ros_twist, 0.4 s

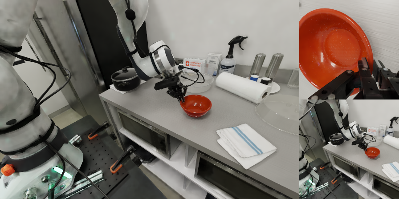R 606 -61 73, 13 -38 -92, -25 88 -40, 9. Camera 94 -399 510, 52 64 -56, 71 -69 -12

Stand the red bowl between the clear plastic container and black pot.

twist: {linear: {x: 0.009, y: 0.031, z: 0.040}, angular: {x: 0.00, y: 0.01, z: 0.00}}
gripper: {position: 0.000}
